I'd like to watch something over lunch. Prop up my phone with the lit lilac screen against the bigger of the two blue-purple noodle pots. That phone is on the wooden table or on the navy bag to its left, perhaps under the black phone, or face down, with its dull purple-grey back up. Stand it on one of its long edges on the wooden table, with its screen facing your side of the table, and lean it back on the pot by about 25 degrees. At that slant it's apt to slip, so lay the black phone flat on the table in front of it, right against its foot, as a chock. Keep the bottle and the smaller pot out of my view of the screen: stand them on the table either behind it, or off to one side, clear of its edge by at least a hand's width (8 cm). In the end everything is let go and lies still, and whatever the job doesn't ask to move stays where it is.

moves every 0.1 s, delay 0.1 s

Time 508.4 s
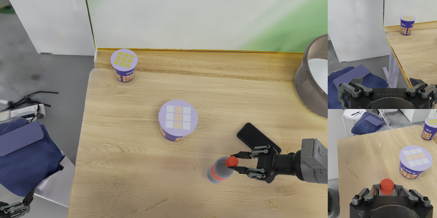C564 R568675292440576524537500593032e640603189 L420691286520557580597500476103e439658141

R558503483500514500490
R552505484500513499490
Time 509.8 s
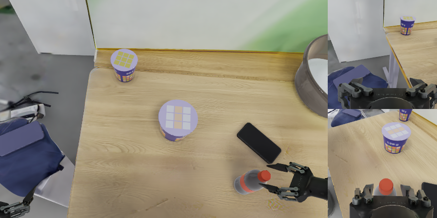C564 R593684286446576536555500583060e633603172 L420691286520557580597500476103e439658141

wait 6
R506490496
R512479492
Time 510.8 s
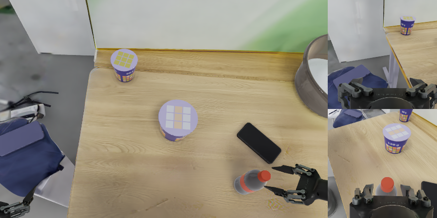C564 R596679284446576536555501583061e632603169 L420691286520557580597500476103e439658141

R560507521499505498523
R561522529499507497517
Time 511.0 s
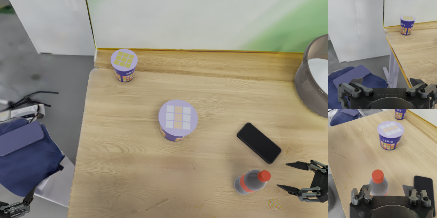C564 R606678286448577536557500582072e633603172 L420691286520557580597500476103e439658141

R555534535497508497523
R550537539497508497515
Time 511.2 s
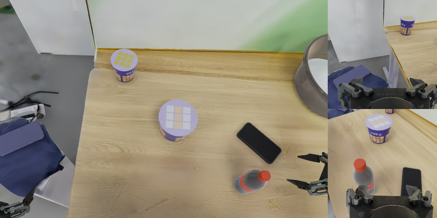C564 R617684293451579537561500579085e637603179 L420691286520557580597500476103e439658141

R528542544497508497512
R512547547497509496506
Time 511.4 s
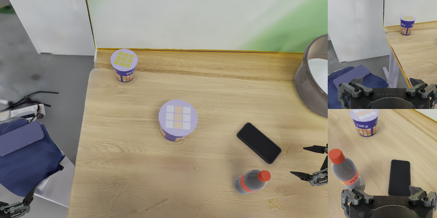C564 R625692301455580539565500576096e640603189 L420691286520557580597500476103e439658141

R494547540497507497500
R488545532498505498500
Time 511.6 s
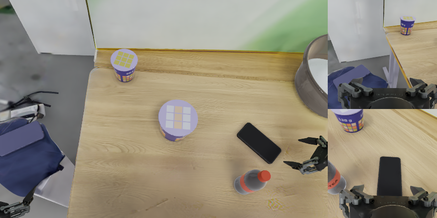C564 R626701311459582540570500572099e642602200 L420691286520557580597500476103e439658141

R489535519
R491526512
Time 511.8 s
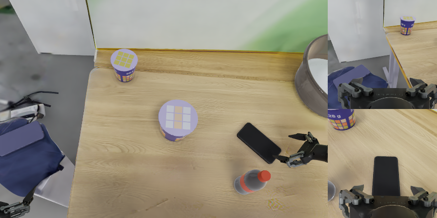C564 R623709317461583540572500570100e643602208 L420691286520557580597500476103e439658141

R498513506
R499505502
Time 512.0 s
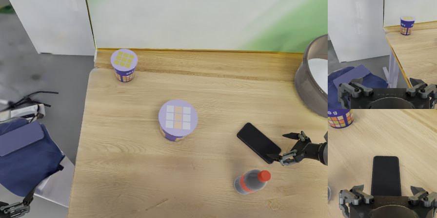C564 R621713319462583540572500569100e644602212 L420691286520557580597500476103e439658141

hold
hold
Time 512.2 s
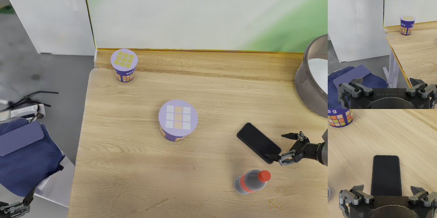C564 R621714319462583540572500569100e644602213 L420691286520557580597500476103e439658141

hold
R496509506
R491519511
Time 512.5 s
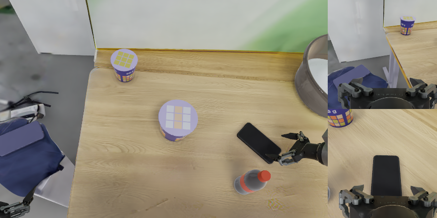C564 R621715319462583540572500569100e644602214 L420691286520557580597500476103e439658141

R488525511
R490525510
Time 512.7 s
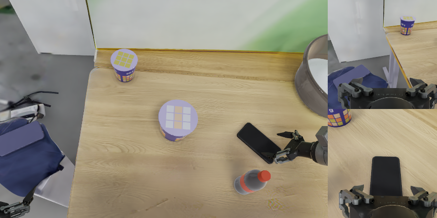C564 R619719322461583541572500569100e643602219 L420691286520557580597500476103e439658141

R493521508
R495516506
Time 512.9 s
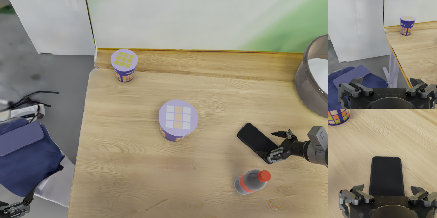C564 R616723324461583540572500569100e643603224 L420691286520557580597500476103e439658141

R498508503
R500503500
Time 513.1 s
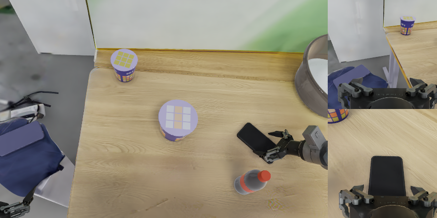C564 R615726325462583540572500569100e642603227 L420691286520557580597500476103e439658141

R501500500500500500469
R501500500500500500469
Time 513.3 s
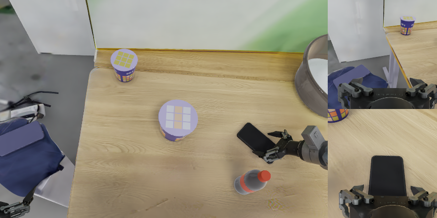C564 R615726325462583540572500570097e642603227 L420691286520557580597500476103e439658141

R501500501500500500477
R500500500500500500489
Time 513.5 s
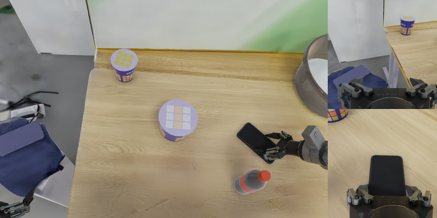C564 R615726325462583540572500569081e642603227 L420691286520557580597500476103e439658141

R500500500500500500489
R500500500500500500489
R500490500
R500481500
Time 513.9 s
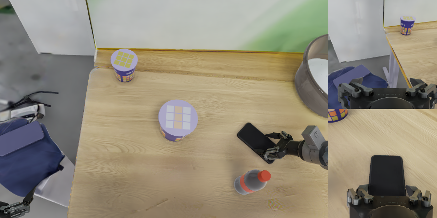C564 R616726325462583540572500569081e642603227 L420691286520557580597500476103e439658141

R499475503
R497475505
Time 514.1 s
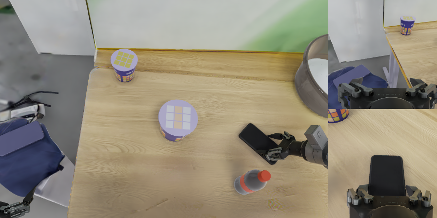C564 R616723324462584539572500569081e643603224 L420691286520557580597500476103e439658141

R497484504
R498492504
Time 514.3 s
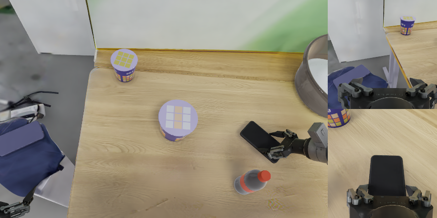C564 R616719324462584539572500569081e643602222 L420691286520557580597500476103e439658141

R499497503
R499497503
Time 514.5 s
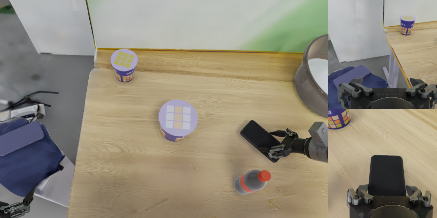C564 R616718324462584540572500569081e643602221 L420691286520557580597500476103e439658141

R499497503
R500498502
hold
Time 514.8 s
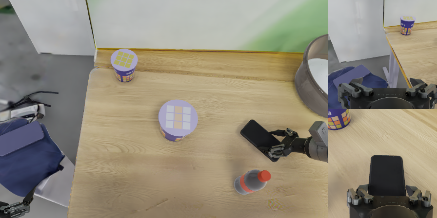C564 R616718325462583540572500569081e643602221 L420691286520557580597500476103e439658141

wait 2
R496488500500499500490 L497502504499502501500
R493477499 L494504508497504502500
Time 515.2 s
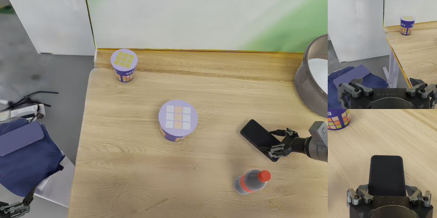C564 R616717324462584540572500570081e643602221 L420691286520557579597500475103e438658142

R475464498501495501490 L488508513496507503500e448496515
R458460494500491501490 L485510516495509504500e438493520
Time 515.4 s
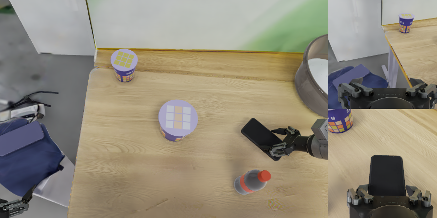C564 R614712324462584539571500571081e643602218 L419692288523559577596501471103e431658144

R444459493501489501490 L480516520492511506500
R440460492501489501490 L479516524491512506500
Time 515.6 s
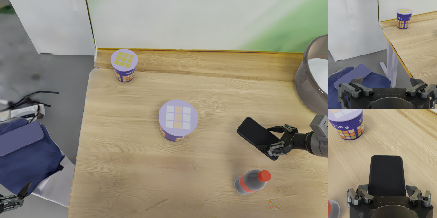C564 R605704322459584536566500575081e644602214 L416694291526564573593503464103e418657148

R438463489500488501490 L476516527491513506500
R438464490501487501490 L475517526491513507500e433472549
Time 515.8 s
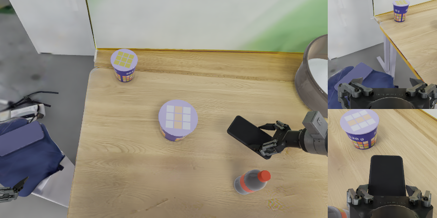C564 R594697320456584533560501580081e644602213 L412697296530569566589504455103e404655157

R436469489501486500490 L473518526491513507500e437464551
R435473487501485500490 L474518526491513507500
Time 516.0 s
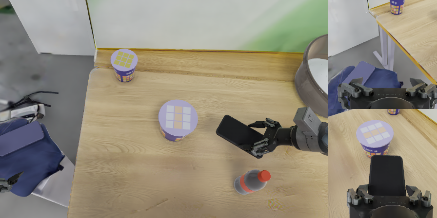C564 R582690318453583529553500585081e644602214 L408700302533574558584505446103e391649167

R432486484500482501490 L473518526491512507500
R433498482500480501490 L474517527491513507500
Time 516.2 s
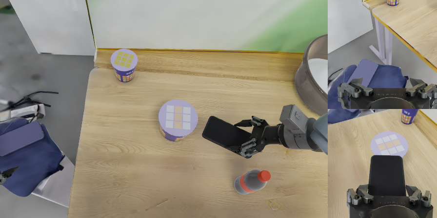C564 R569685315450583524543500590081e643602218 L403704307534579550578505438103e380642178

R441522480500479501490 L473517527491513507495e464446567
R450541479499479500490 L470516527491512507495e475454567
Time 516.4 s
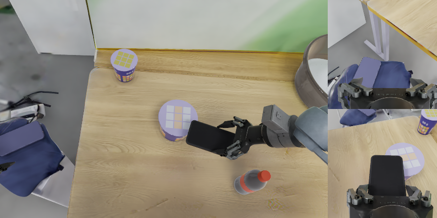C564 R555685312446582518530499596081e643601225 L400707312536584541571504429103e372634190

R462554479498482499490 L468519526491512508500
R468555484499485500490 L472520529491513507500
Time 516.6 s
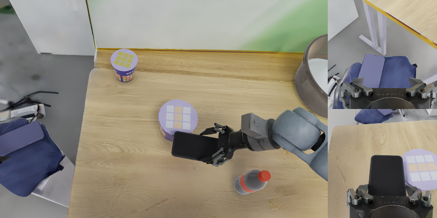C564 R546694308444582509515499599081e641601234 L395711316535588532564503423100e368627202

R477553488499490500490 L480520531493511506500e515535556
R482549491499494500490 L486521530494508504500
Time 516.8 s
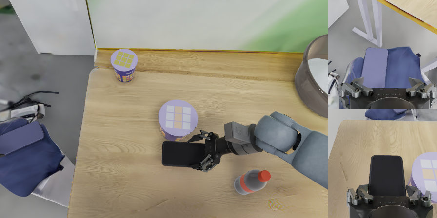C564 R539705305443582504505499600081e638603243 L390715320533591523556500417099e369633213

R489538496 L493522519496505502500
R494530497e490502523 L499522513498502501500
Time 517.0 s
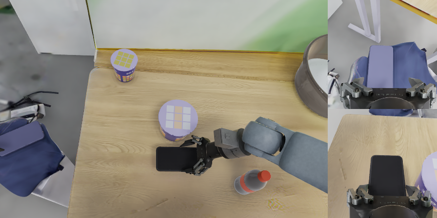C564 R536713304443582502501499600081e636605249 L388720325532593517551498414099e372638222

R498516499e493496516 L500517505
R501506499 L503512503e500498505
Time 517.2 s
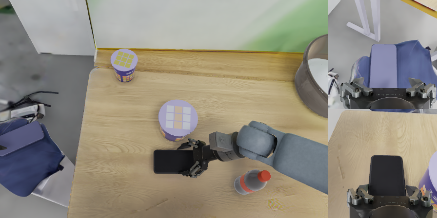C564 R535718303443582501501500600081e634605253 L388724327532594516550498413099e374640225

L501506502e498495502
L498502500
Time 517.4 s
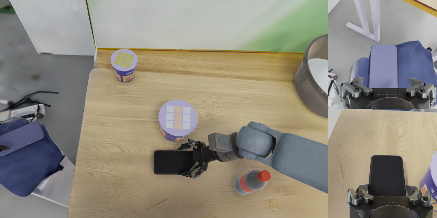C564 R535719303443582501501499600081e633605254 L389726328532593516550497413099e374641226

L498499501
hold
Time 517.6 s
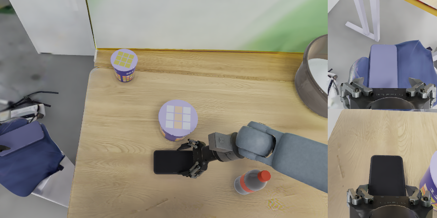C564 R535719303443582501501500600081e633605254 L389726328532594516550498413099e374640227

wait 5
R499510499
R499520499
R500521497
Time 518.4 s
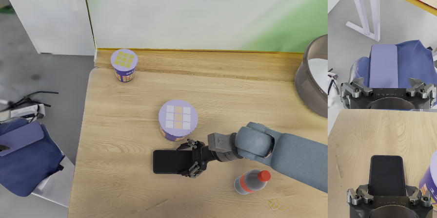C564 R534721304443582502501499600081e633605255 L389726328532594516550498413099e374640227

R501517499
R501508500e495497509
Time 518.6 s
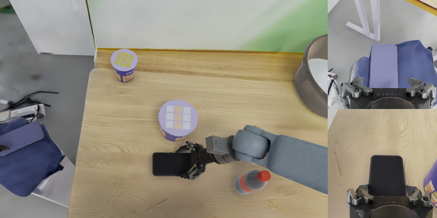C564 R534725303443582501502500600081e632607257 L389726328532594516550498413099e374640227

R501504499e497495506
R502501499500499500514
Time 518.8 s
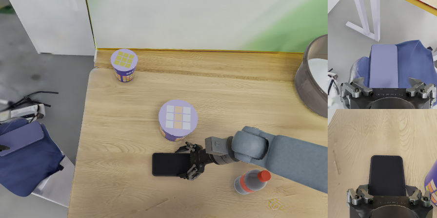C564 R534726303443582501502500600081e631606258 L389726328532594516550498413099e374640227

R501501499500500500513
R501501499499500500510
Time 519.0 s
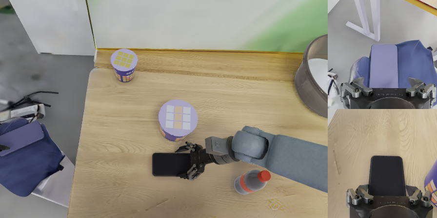C564 R534726303443582501501499600086e631606258 L389726328532594516550498413099e374640227

R501501499
hold
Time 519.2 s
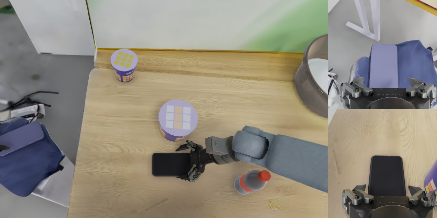C564 R534726303443582501501500600092e631606258 L389726328532594516550498413099e374640227

hold
hold
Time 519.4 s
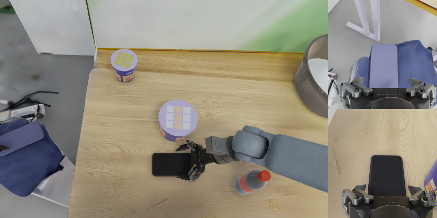C564 R534726303443582501501500600092e631606258 L389726328532594516550498413099e374640227

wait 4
R505489500 L504512503
R510478500 L508524506501500499500
R522462502 L514532507
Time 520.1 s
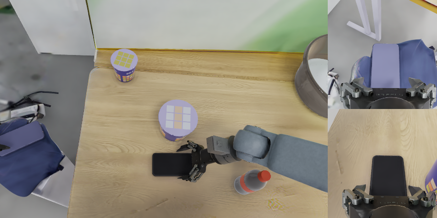C564 R536724302443582500501501600092e632605256 L389729329531593517550499413099e375641228

R531453501 L512533506500501499500
R544453503 L509526504
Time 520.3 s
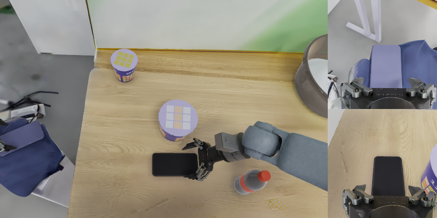C564 R541716302443582499501502600092e635602250 L392735331532593517549499413099e377645230

R551458503 L506518503
R557463504 L503509502
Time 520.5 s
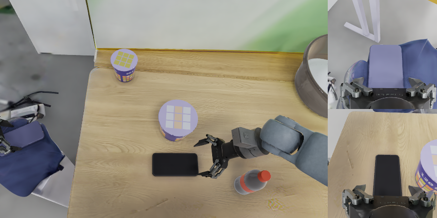C564 R550707302443582499500502600092e639599240 L393740332533593517549498413099e379647231

R559466505 L503503501
R558469505
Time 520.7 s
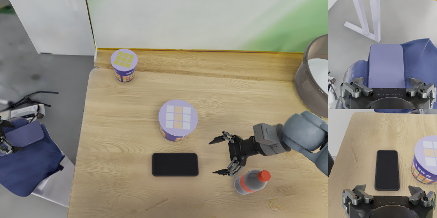C564 R561700302442582499500502600092e642599231 L394741332533593517549498413099e379648232

R555471505
R541479505 Le498495502
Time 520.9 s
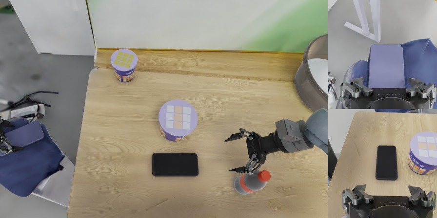C564 R572694303442582499500501600092e643600224 L394741332533593517549498413099e379648232

R530485505 Le498495502
R515492502 L499500499500500500468
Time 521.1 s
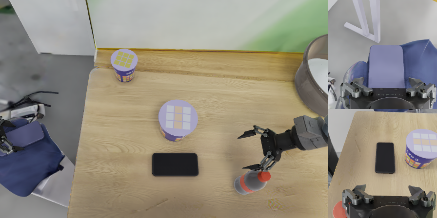C564 R580690304442582500501501600092e643601220 L394741332533593517549498413099e379647232

R506497503 L500500500500500500468
L501501499499500500476
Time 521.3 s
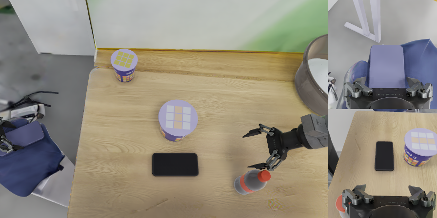C564 R582689304442582500501501600092e643601219 L394741332533593517549499413085e379647232

L501501499500500500488
L500501499500500500488
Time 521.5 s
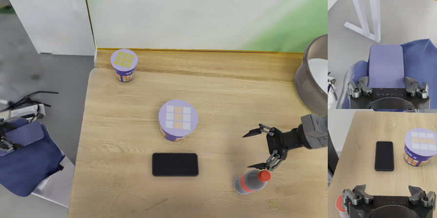C564 R582689304442582500501501600092e643601219 L394741332533593517549498413080e379647232

L500501499500500500488
L500491499
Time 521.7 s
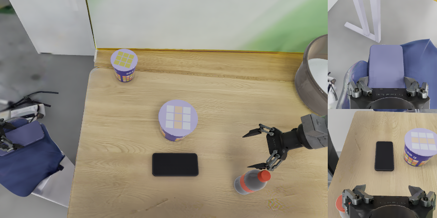C564 R582689304442582500501501600092e643601219 L394741332533593517549499413080e379646232

L500482499
L501476502
